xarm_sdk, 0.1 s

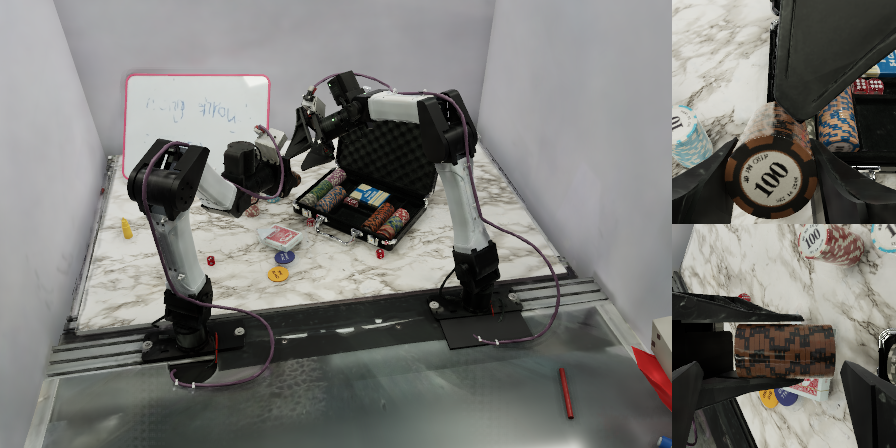R 389 36 177, 13 87 -47, 51 -46 -73, 85. L 368 66 138, 73 -66 -17, -67 -75 1, 40. Camera -797 143 928, 77 -13 -63, -17 -99 0
right.set_servo_cartesian([388.6, 35.7, 177.4, -122.7, -30.1, 9.4])
right.set_gripper_position(837)
left.set_servo_cartesian([367.5, 66.1, 138.3, 176.9, -80.2, -38.6])
left.set_gripper_position(393)

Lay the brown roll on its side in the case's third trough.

right.set_servo_cartesian([389.6, 43.8, 165.2, -123.2, -30.3, 8.8])
right.set_gripper_position(850)
left.set_gripper_position(0)
